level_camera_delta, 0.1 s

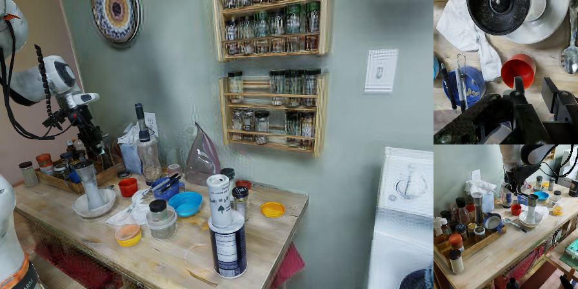R -463 329 888, 29 95 -11, -77 30 56, 26. Camera 526, -3 36 93, 100 9 0

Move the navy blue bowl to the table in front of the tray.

R463510535495501498499
